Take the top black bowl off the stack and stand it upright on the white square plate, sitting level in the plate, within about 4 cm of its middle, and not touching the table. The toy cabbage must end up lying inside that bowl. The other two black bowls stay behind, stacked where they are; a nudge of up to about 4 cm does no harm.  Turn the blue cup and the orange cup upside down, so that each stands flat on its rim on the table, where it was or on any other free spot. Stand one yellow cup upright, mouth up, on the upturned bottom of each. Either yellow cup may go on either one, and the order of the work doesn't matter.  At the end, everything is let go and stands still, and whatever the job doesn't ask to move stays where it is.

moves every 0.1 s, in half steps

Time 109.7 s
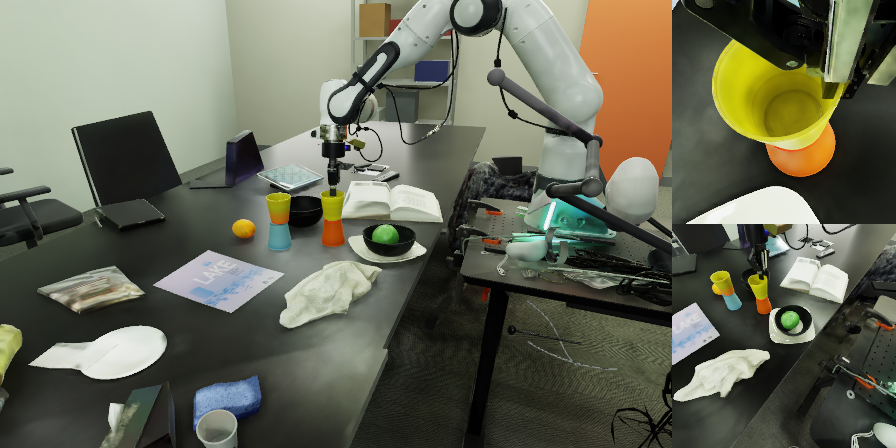C523 R496617589499599487491487401005e588486558

R503500496
R503500496
R503500496
R503500496
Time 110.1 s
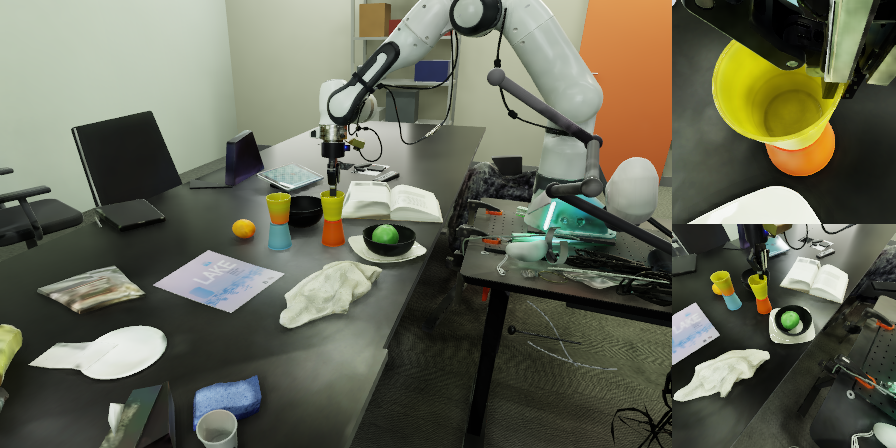C523 R496617589499599487490487401005e588486558

R503500496
hold
hold
hold
R502500499500498500524
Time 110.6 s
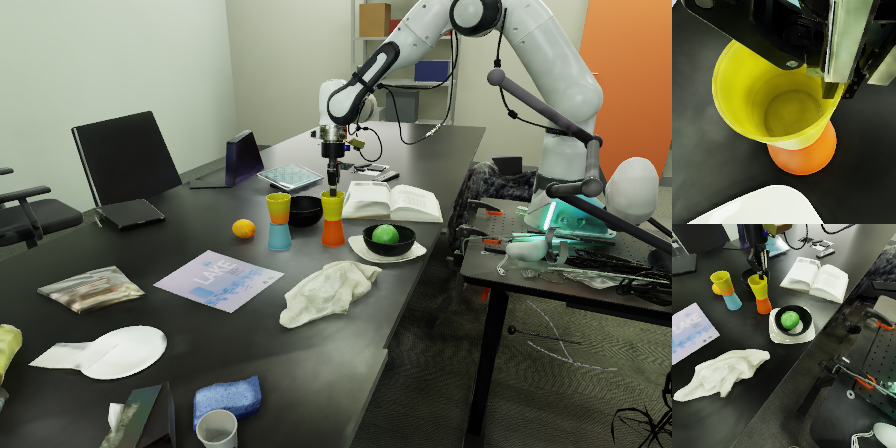C523 R497617589500599487490487401005e588486558

R502500499500498500524
R502500499500500500523
R500498500501500502514
R498498501501500502506
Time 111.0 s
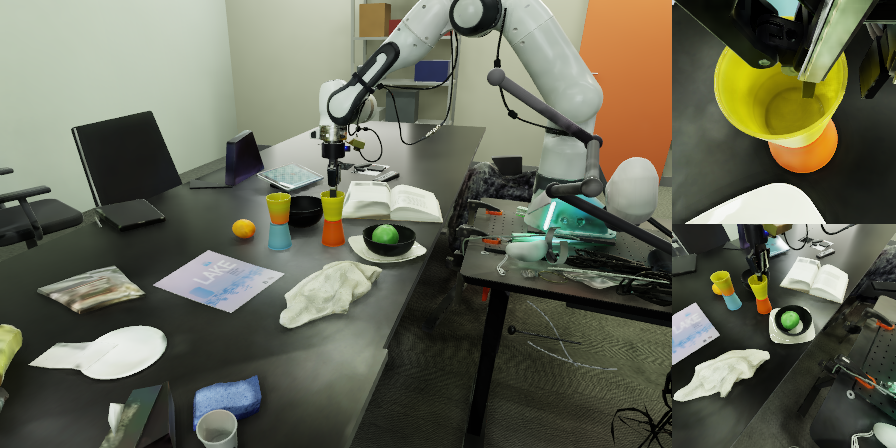C523 R497617588500599487490487401029e588486558

hold
hold
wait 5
R500474504
R503450505
